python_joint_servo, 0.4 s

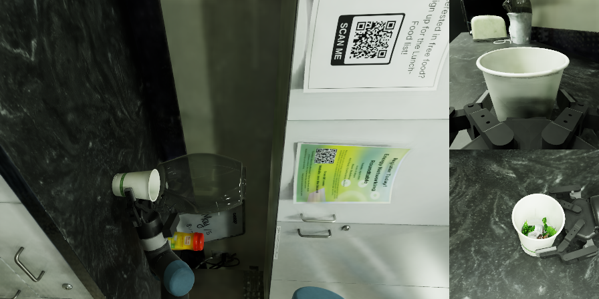R joints -222 -50 112 -113 -15 -130, 613 -49 51, 52 83 -20, 85 -53 0, 85. Camera 185 573 369, 67 -74 -9, 6 -7 100
arm.servo_j([-3.870, -0.876, 1.962, -1.964, -0.267, -2.277])
arm.gripper.move(0.085)

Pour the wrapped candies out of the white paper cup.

arm.servo_j([-3.858, -0.879, 1.965, -1.982, -0.272, -2.265])
